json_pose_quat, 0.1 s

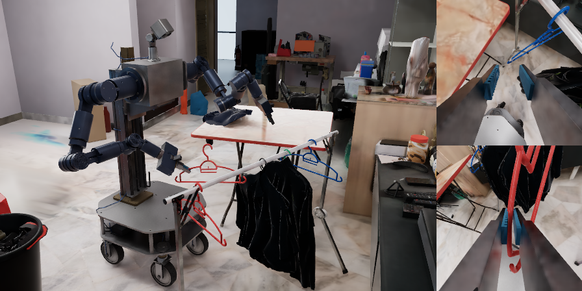R 374 -147 307, 57 57 -59, 43 -82 -38, 7. L 610 324 475, 31 40 -86, 70 -71 -8, 30. Base. Head 17 54. Camera 1382 -1579 1073, -47 81 -34, 86 50 0
{"right": {"position": [0.374, -0.147, 0.307], "rotation": [0.269, -0.882, -0.132, -0.364], "gripper": 0.007}, "left": {"position": [0.610, 0.324, 0.475], "rotation": [0.133, -0.897, -0.356, -0.227], "gripper": 0.030}, "base": [0.000, 0.000, 0.000], "head": [0.297, 0.939]}

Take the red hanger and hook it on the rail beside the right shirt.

{"right": {"position": [0.406, -0.167, 0.312], "rotation": [0.299, -0.888, -0.062, -0.343], "gripper": 0.000}, "base": [0.000, 0.000, 0.001], "head": [0.296, 0.937]}
